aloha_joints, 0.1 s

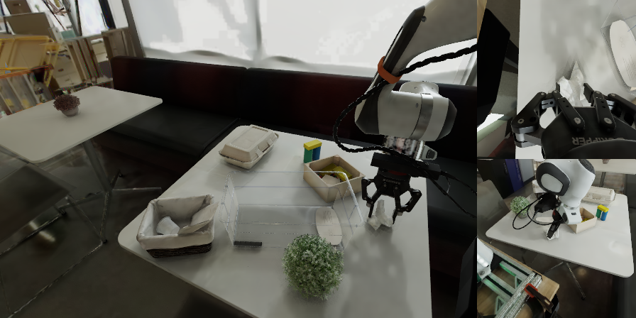R joints -8 23 -20 -147 48 144 7, 317 -133 25, -7 39 -92, 99 17 0, 50. Camera 272 471 573, 55 -62 -56, -77 -63 -7
[-0.131, 0.398, -0.343, -2.568, 0.841, 2.520, 0.128, 0.57]

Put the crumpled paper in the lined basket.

[-0.090, 0.242, -0.429, -2.624, 0.666, 2.466, 0.264, 0.12]
